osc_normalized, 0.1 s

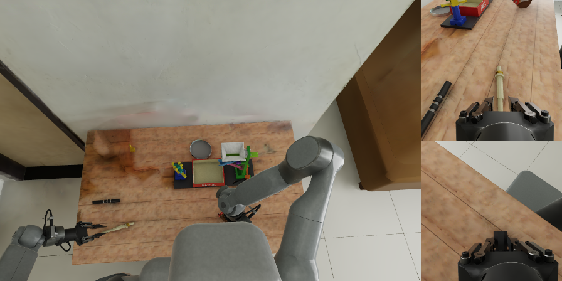R 206 -150 43, -20 -17 -97, -63 77 0, 25. L 234 432 49, 20 -72 -67, -96 -27 0, 28. Camera 48 -18 1272, 44 -2 -90, -4 -100 0

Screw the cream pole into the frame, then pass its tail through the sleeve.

[0.000, 0.000, 0.000, 0.000, 0.000, 0.000, 1.00, 0.005, -0.018, -0.029, 0.000, 0.000, 0.000, 0.39]
